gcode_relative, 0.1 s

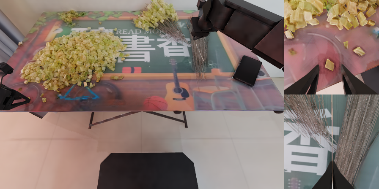R 740 -220 63, 35 5 -94, 10 -100 -2, 1. L 445 475 26, 34 -16 -93, -40 -91 1, 40. Base. Camera 220 25 441, 50 0 -87, -1 -100 -1

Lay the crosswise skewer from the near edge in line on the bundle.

T1 G91 G1 X2.8 Y-5.1 Z-3.1 A-0.2 B0.3 C-1.7 S0.0
T2 G91 G1 X0.0 Y0.0 Z0.0 A0.0 B0.1 C0.2 S39.7
